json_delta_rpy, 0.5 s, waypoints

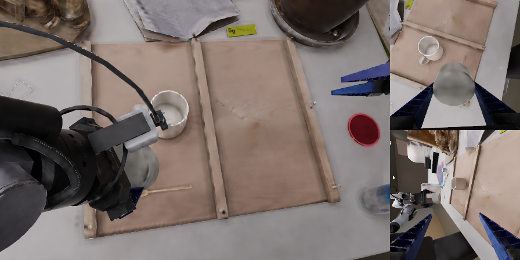R 383 -214 223, 13 90 -43, 16 -44 -88, 102. L 279 188 188, 18 -50 -85, -94 -34 0, 82. Camera 163 186 700, 30 -21 -93, -14 -97 18

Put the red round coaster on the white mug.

{"right": {"position": {"x": -3.4, "y": -134.2, "z": -62.6}, "rotation": {"roll": -31.2, "pitch": -11.4, "yaw": 7.3}, "grip": 1.00}, "left": {"position": {"x": -0.6, "y": 0.9, "z": -0.5}, "rotation": {"roll": 0.1, "pitch": 0.0, "yaw": 0.0}, "grip": 0.63}}
